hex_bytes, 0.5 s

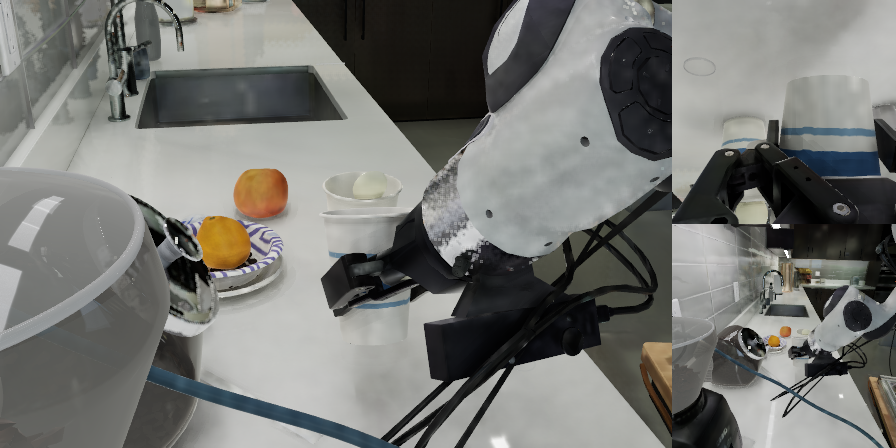R 34 332 577, -38 70 61, -89 -8 -46, 71. Camera 413, 0 41 91, 100 0 0

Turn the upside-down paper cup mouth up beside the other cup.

73C802A7F7C557E6AD351
